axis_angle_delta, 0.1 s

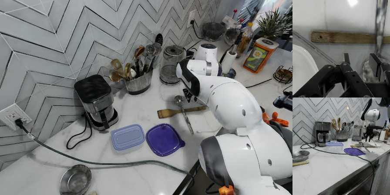R 572 -383 72, -4 3 -100, 42 91 1, 38. Camera 245 192 782, 53 -39 -75, -60 -80 0

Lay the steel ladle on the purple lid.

position: -2.3 4.0 -0.1; rotation: 0.29 0.95 -0.10 4.9; gripper: 3.8
